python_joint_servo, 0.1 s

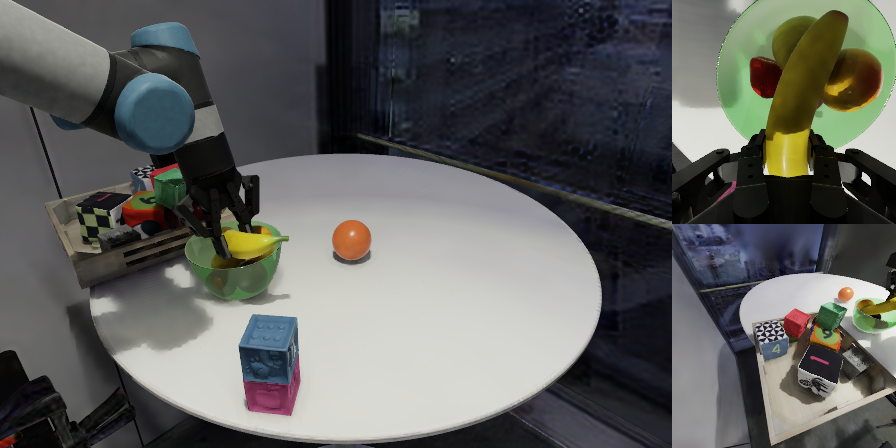R joints -181 -84 118 -128 -108 -91, 485 46 110, 5 -31 -95, 100 -1 5, 32. Camera 184 -479 461, 61 63 -48, 71 -70 -1
arm.servo_j([-3.166, -1.459, 2.063, -2.237, -1.884, -1.586])
arm.gripper.move(0.032)

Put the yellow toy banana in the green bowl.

arm.servo_j([-3.167, -1.454, 2.063, -2.233, -1.880, -1.587])
arm.gripper.move(0.049)
